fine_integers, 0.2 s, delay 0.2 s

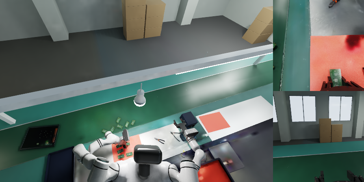R 419 -334 226, 93 24 -28, 25 -97 0, 64. L 257 128 22, 10 -36 -93, -96 -27 0, 27. Camera -78 63 1262, 62 -1 -78, 3 -100 3
41950,-33359,22642,-23753,-3019,-17814,6420,25722,12765,2225,22939,-17395,4424,2738

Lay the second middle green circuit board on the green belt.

41950,-33359,22642,-23753,-3019,-17814,6420,25729,12709,2728,22938,-17400,4431,0
